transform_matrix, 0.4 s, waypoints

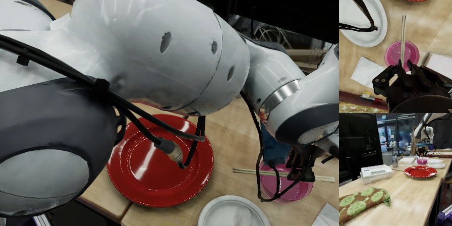R 581 -145 61, 1 0 -100, 72 70 1, 27. Camera 142 -252 719, 39 48 -78, 78 -63 0
matrix: -0.698 0.716 0.014 0.581 0.716 0.698 -0.002 -0.145 -0.011 0.009 -1.000 0.061; gripper: 0.027

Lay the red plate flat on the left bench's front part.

matrix: -0.785 0.619 -0.023 0.543 0.618 0.780 -0.099 -0.093 -0.044 -0.092 -0.995 0.108; gripper: 0.026
